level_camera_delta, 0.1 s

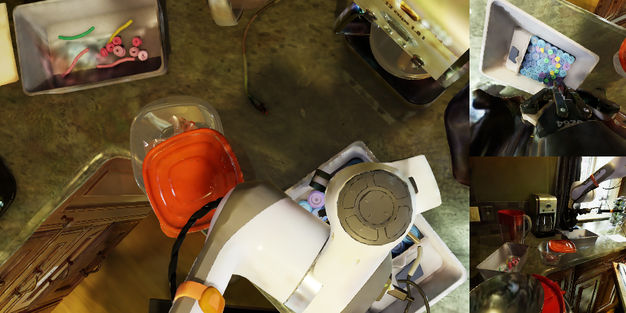R 41 884 -14, -1 100 1, -89 -2 45, 15. Camera 999, -15 99 5, 99 16 0

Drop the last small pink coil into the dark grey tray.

R504487498499501499485
